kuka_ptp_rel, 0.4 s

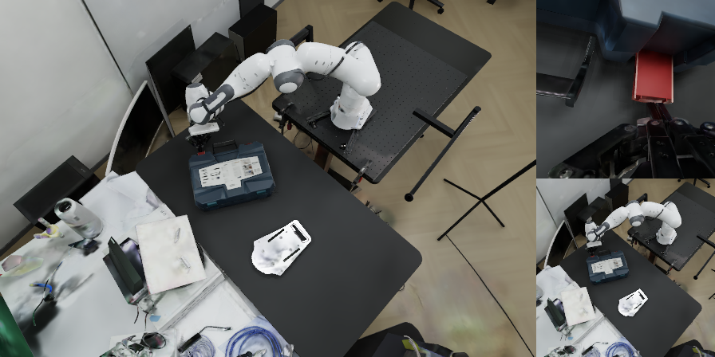R joints -38 66 -7 -72 45 135 37, 592 -451 39, 34 25 -91, 89 -40 22, 0. Camera 1028 431 1520, -33 -31 -89, -68 73 0

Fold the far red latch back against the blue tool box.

PTP_REL {A1 1.14, A2 -2.80, A3 0.07, A4 -2.90, A5 0.13, A6 0.65, A7 0.46}
